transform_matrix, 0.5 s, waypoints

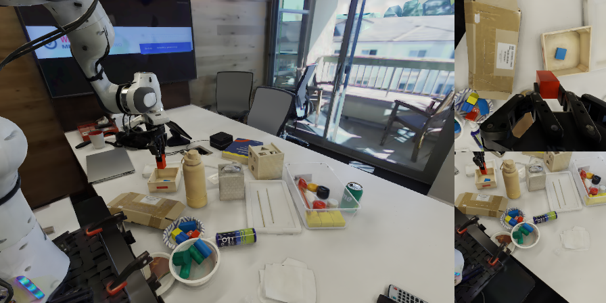R 458 306 205, 0 -1 -100, 76 65 -1, 32. Camera 134 -514 655, 58 68 -46, 75 -66 -2
matrix: -0.654 0.756 -0.004 0.458 0.756 0.654 -0.014 0.306 -0.008 -0.012 -1.000 0.205; gripper: 0.032

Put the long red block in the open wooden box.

matrix: -0.778 0.629 0.004 0.505 0.629 0.778 0.001 0.373 -0.002 0.003 -1.000 0.166; gripper: 0.000
